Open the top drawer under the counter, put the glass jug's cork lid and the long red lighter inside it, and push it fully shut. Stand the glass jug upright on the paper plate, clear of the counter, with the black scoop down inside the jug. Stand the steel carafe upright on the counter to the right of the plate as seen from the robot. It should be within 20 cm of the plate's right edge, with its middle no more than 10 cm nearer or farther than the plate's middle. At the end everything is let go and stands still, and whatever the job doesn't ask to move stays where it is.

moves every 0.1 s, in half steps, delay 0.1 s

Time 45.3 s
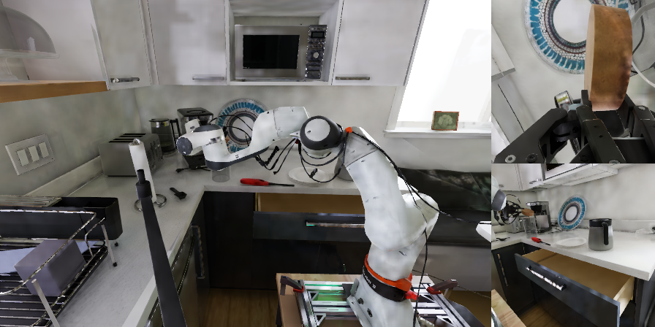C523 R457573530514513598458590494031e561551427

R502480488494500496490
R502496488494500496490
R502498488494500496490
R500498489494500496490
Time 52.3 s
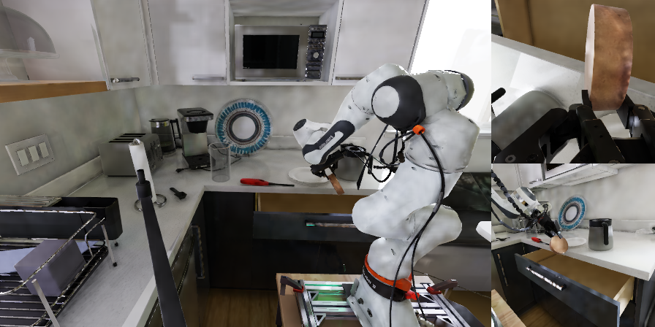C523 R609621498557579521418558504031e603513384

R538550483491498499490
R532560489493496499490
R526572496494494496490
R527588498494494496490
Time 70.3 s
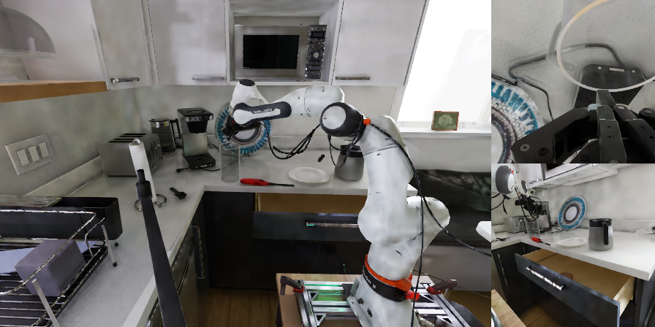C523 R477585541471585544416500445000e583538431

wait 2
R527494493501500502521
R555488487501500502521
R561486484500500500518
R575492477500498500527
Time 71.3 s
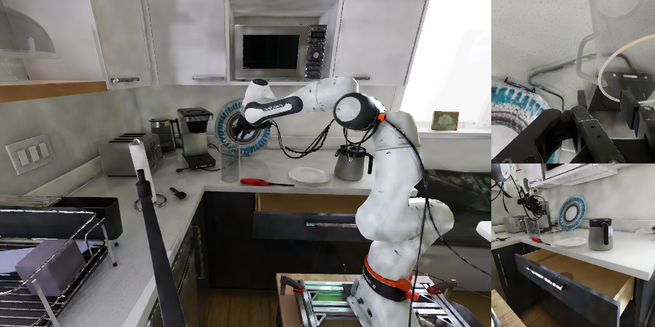C523 R491586540471585544415499447039e592530425

R483560505
R479542513503496501493
R476532516505498502494
R476522516505498502495
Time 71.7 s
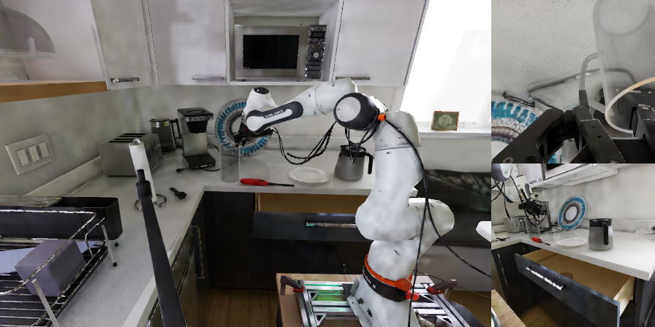C523 R493595539472586542416499446034e592530425

R475516514
R477510513
R477506513
R479504513
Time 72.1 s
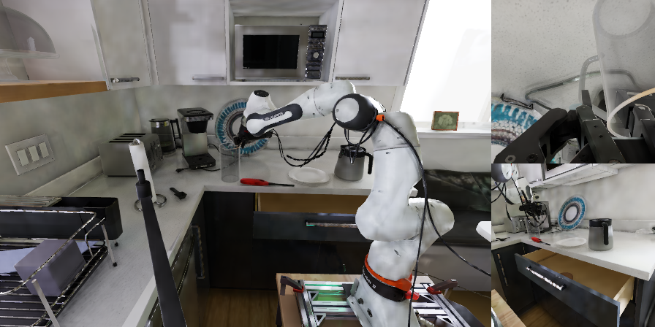C523 R492597540471586542416498446032e592531426

R479504513
R479502513504498500468
R479502513504498500468
R481502512504500500471
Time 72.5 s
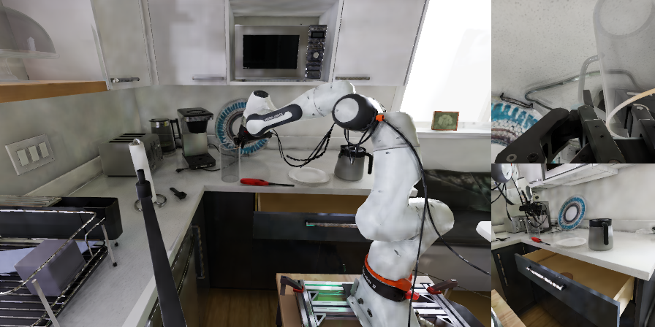C523 R492597540471586543416499445024e592531426

R486502512503500501481
R494502511500500500490
R496502510500500500490
R497502510500500500490
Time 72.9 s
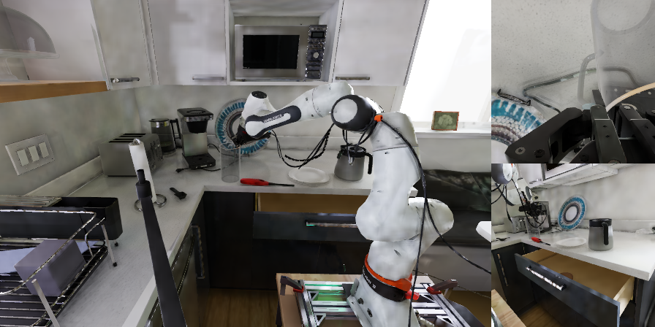C523 R490597540471585544416500445010e591532427

R497502508
R499502507
R498502505
R500502504
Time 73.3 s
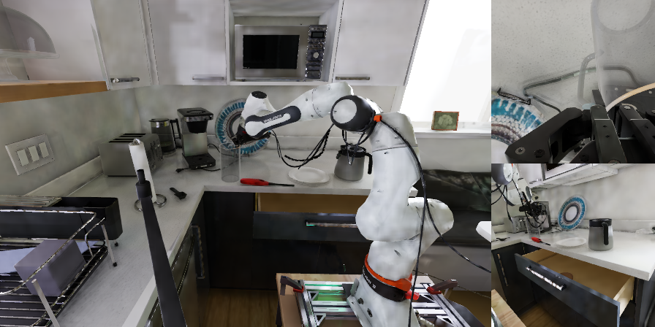C523 R490597541471585544416500445010e591532428

R499476503
R500452500
R499428498
R501404497
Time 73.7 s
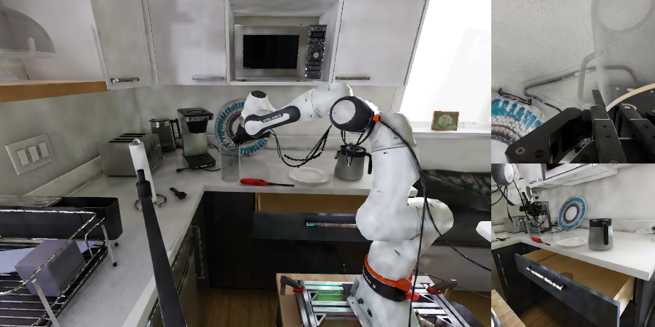C523 R490597542471585544416500446010e591533428

R498412494
R496430489
R495450483
R496462480
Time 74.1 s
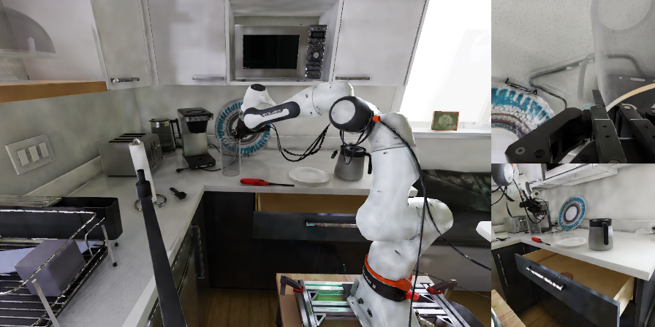C523 R490590544473585545415501447010e590533428

R496464480
R500466483
R505474485
R507484491
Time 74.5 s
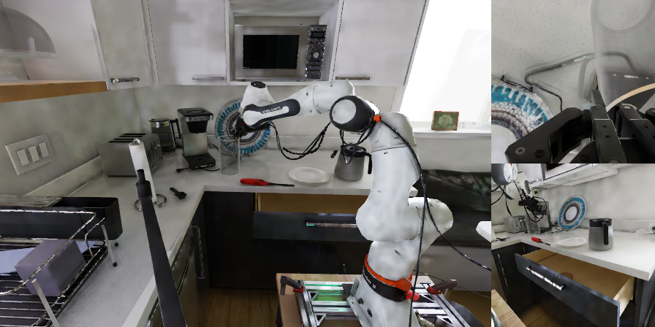C523 R489586542471585544416500445010e590532427

R507496495
R508506499
R506510500
R504510499
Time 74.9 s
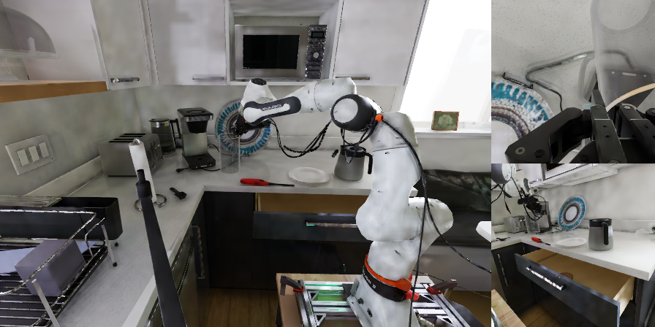C523 R489584541471585544416500445010e590531426

R499504498
hold
R496496500
R498496501
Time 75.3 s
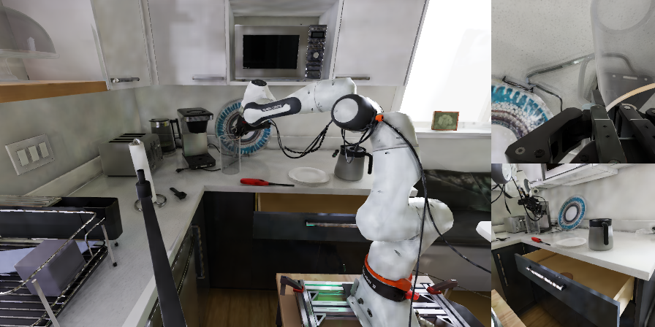C523 R490585541471585543417500445010e591531426

hold
hold
hold
hold
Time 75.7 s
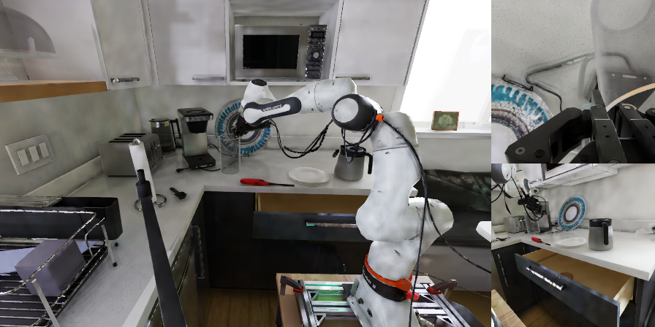C523 R489585541471585544417500445010e591531426

hold
hold
hold
R531500507500506500490
R560500515500510500490
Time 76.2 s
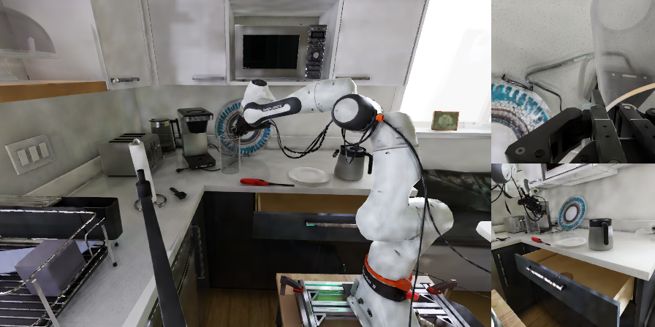C523 R490585541471585544417500445010e591531426

R585500520500516500490
R575500515500514500490
R577498510500514500490
R578498507500514500490
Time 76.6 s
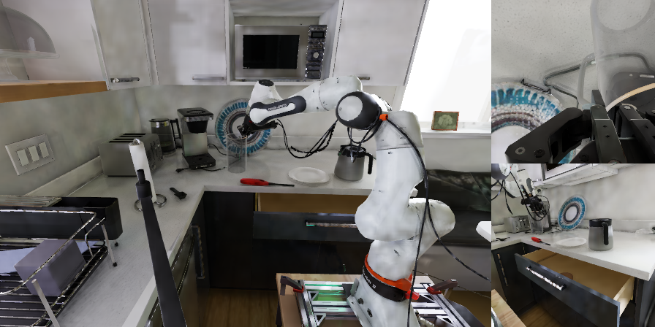C523 R500585545473585546413500450010e594528424

R587498508500516500490
R571498506500514500490
R573500505500514500490
R575500504500514500490
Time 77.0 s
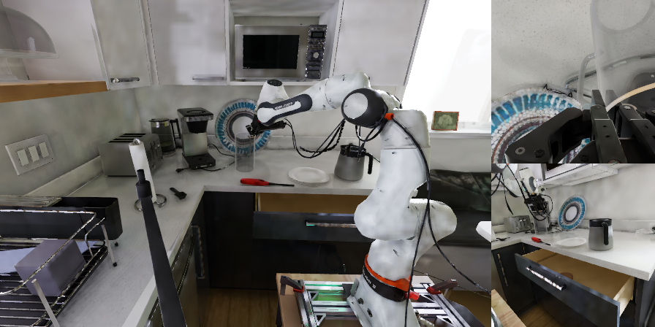C523 R512585547476585547410499456010e598525420

R584498505500516500490
R568498503500512500490
R571496504500512500490
R574496503500514500490
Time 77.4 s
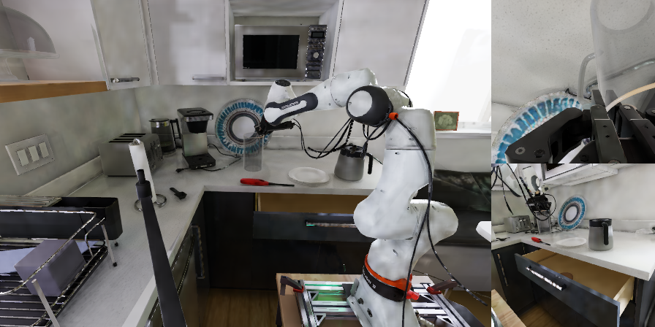C523 R524585549480585549407499463010e600523417

R583496503500514500490
R565496502500512500490
R569496500500512500490
R571496500500512500490
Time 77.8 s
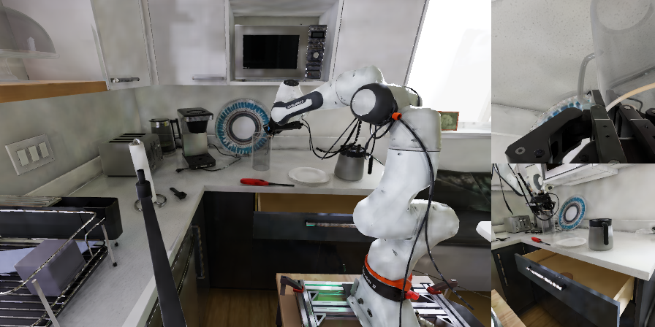C523 R537585550484585550404499471010e603520413

R580496500502512499490
R562496499502510499490
R565496496502510499490
R569496494500510500490
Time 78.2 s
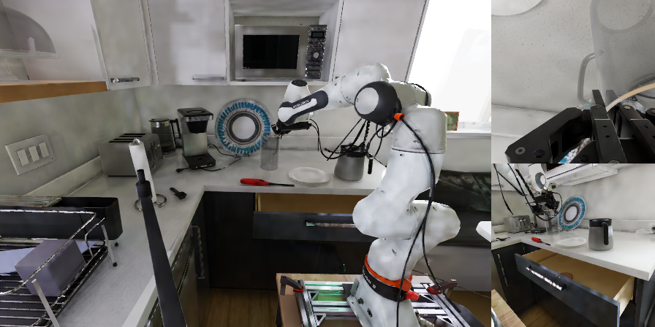C523 R549585551487585551402499478010e604519410

R579496494500512500490
R562494494499508498490
R566494493501508497490
R566494488502510499490
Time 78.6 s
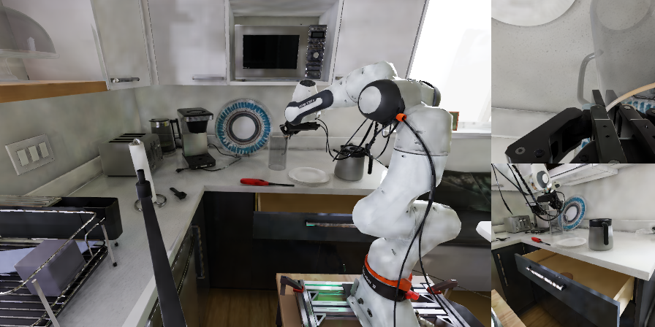C523 R561585551491585552401499485010e606517406

R577496487502512499490
R560496489500508500490
R563494486499508498490
R564494483500508500490
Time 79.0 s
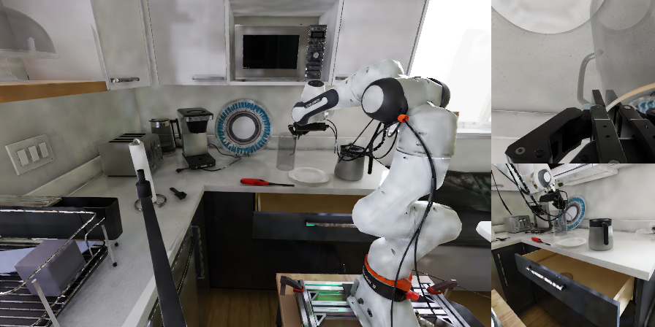C523 R573585549495585552400499492010e606516402

R574494481502510499490
R556494484501508497490
R560494483501508497490
R562496482499508498490
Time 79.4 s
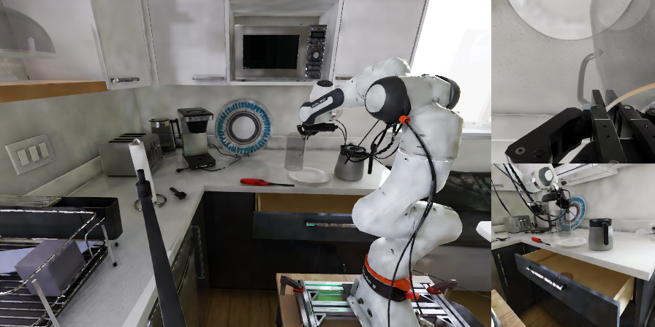C523 R585585547499585553400499499010e607515398

R572496482500510500490
R557494486500508500490
R559498485502508499490
R557504486502508499490
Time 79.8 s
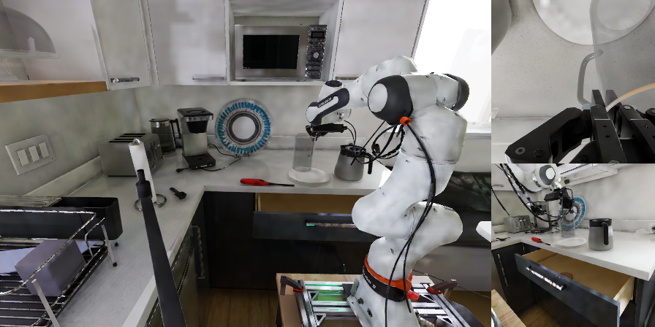C523 R597586544503585552400499507010e608514394

R559508485502508499490
R541506490
R521516494
R502524499
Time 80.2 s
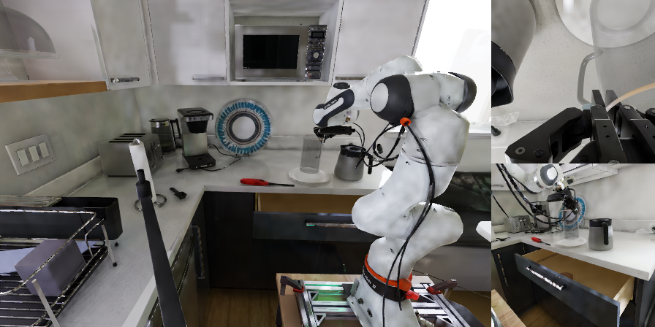C523 R607588542506585552401499513010e608513392

R493530503
R491528504
R492522507499496498490
R492518512
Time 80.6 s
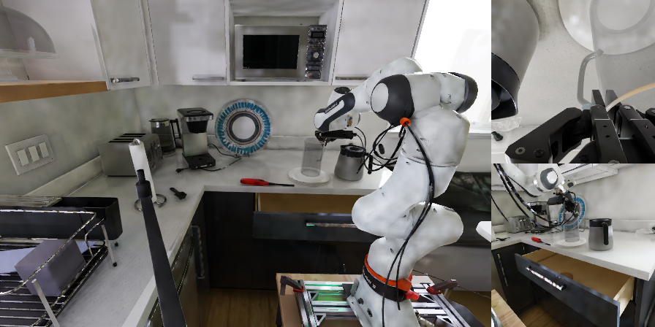C523 R608592540506585552401499513010e608513392

R491516514
R490516517
R490512517
R488512520
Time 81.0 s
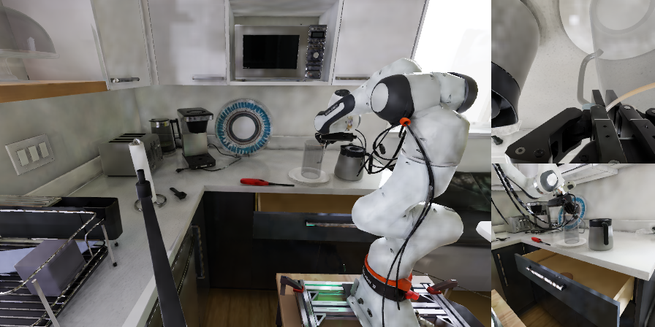C523 R608595539506585552401499513010e608513392

R488510520
R488508520
R488508520
R488506520501498497520
